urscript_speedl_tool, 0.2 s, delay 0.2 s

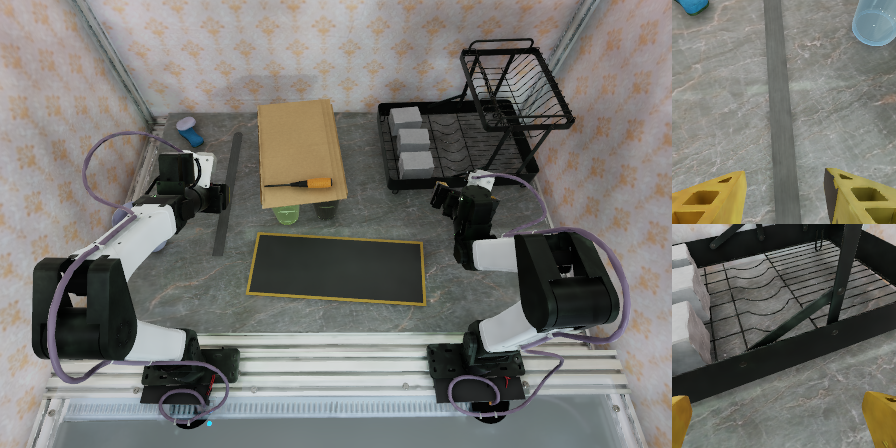R 316 759 523, 21 41 89, 96 9 -27, 96. L -297 736 505, 4 74 67, 100 1 -7, 44. Camera 854, 0 87 49, 100 0 0

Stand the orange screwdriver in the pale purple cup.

speedl(in_tool([0.000, 0.000, 0.000, 0.00, 0.00, 0.00]), a=5) # right
rq_move(0) # right
speedl(in_tool([0.095, 0.045, -0.105, -0.47, -0.04, 0.52]), a=5) # left
rq_move(170) # left
